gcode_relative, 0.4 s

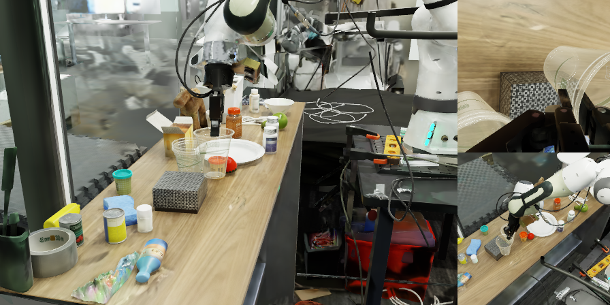R 556 321 175, -4 43 -90, -15 89 43, 6. Camera 275 1392 533, 21 -91 -35, -97 -23 0

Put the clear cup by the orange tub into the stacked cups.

G91 G1 X38.2 Y-33.5 Z42.4 A-1.1 B-0.2 C0.3 S6.3
